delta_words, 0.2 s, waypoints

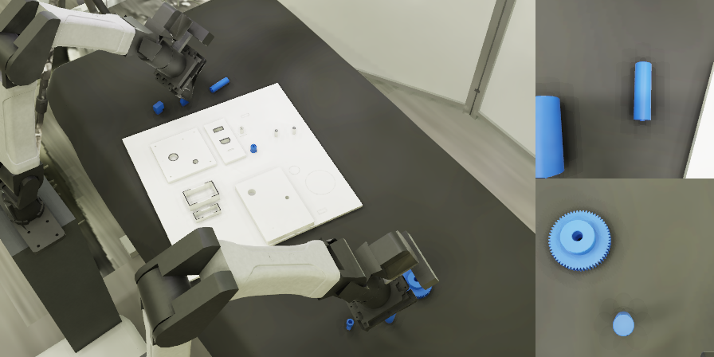R 180 1040 455, 47 86 19, 38 -1 -92, 31. L -187 1066 999, 38 85 38, 71 0 -71, 26. Camera 1098, 0 81 58, 100 0 0

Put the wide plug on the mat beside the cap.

R right 0 open 1 L right 1 up 23 tipaway 2 tipright 2 open 1
